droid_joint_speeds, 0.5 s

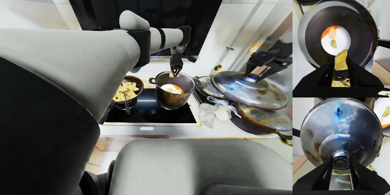R joints -104 83 -85 -86 11 -26 -91, 382 -409 365, 0 0 -100, 94 34 0, 42. L joints -89 -10 -65 -47 10 40 -78, 571 -135 276, 0 -16 -99, -99 11 -2, 34. Torso joints 602. Base. Camera 64 61 561, 70 0 -71, 0 -100 0

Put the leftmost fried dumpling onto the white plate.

[0.00, 0.00, 0.00, 0.00, 0.00, 0.00, 0.00, 1.00, 0.59, -0.39, 0.00, 0.46, -0.32, -0.07, 0.37, 0.64, 0.000, 0.000, 0.000, -0.008]
